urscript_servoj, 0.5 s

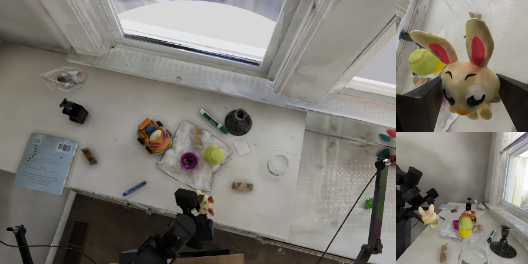R joints -48 50 16 -4 -4 51, 194 -196 88, 58 -54 -61, -76 -10 -64, 52. Camera 118 -185 1072, 29 -1 -96, -6 -100 -1
servoj([-0.8392, 0.8664, 0.2752, -0.0670, -0.0724, 0.8831])
rq_move(102)

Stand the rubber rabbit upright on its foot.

servoj([-0.7673, 0.9425, 0.1654, 0.2595, 0.0250, 0.0149])
rq_move(154)
